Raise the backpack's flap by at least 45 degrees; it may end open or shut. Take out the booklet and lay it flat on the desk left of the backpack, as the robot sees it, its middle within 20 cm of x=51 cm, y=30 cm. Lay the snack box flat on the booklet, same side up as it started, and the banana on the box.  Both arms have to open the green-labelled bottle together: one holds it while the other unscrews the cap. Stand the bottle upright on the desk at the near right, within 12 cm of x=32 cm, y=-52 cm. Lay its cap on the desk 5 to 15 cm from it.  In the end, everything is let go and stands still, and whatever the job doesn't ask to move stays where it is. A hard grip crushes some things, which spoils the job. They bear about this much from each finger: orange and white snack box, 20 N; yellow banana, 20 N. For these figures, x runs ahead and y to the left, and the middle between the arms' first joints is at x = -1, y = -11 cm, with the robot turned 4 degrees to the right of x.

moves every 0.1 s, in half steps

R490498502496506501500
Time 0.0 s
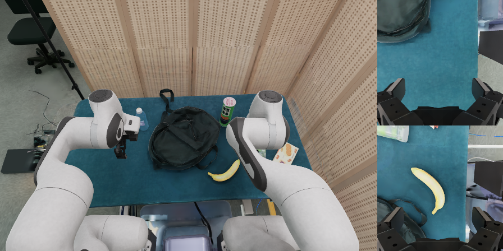C557 R565712352500600498504498400085e567627236 L439712352500600500499500400085e441627234

R480494502492512500500
R455508502480530500460
R433522501466546503460
R416542498453562508460
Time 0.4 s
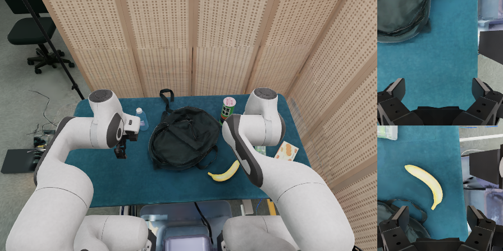C557 R559713351498600491489491401068e566625240 L439712352500600500499500400085e441627234

R407558498445572512463
R407566498440576517472
R409570498441578521481
R411570497442580527491
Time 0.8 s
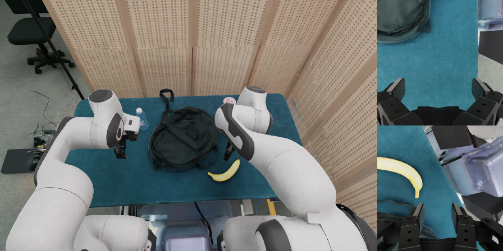C557 R547721350483595472460468414035e565621254 L439712352500600500499500400085e441627234

R413570497445580531500
R417570496450580536500
R419572495455580539500
R425580496462582543500
